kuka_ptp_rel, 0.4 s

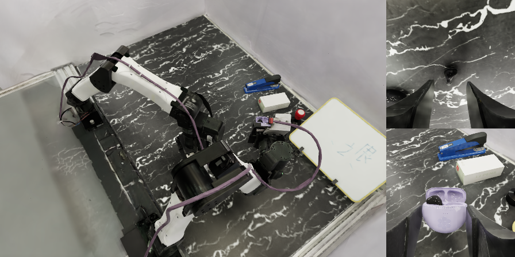R joints -3 111 49 59 -54 -3, 462 -193 138, 63 78 -3, 78 -63 1, 50. L joints -59 137 119 -67 6 45, 240 -95 39, -4 -15 -99, -97 26 1, 37. Camera 13 -445 831, 30 45 -84, 83 -56 0

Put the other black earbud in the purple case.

R: GRIP(7.0)
L: PTP_REL {A1 0.01, A2 -0.16, A3 -2.94, A4 3.00, A5 0.23, A6 0.02}
L: GRIP(31.4)
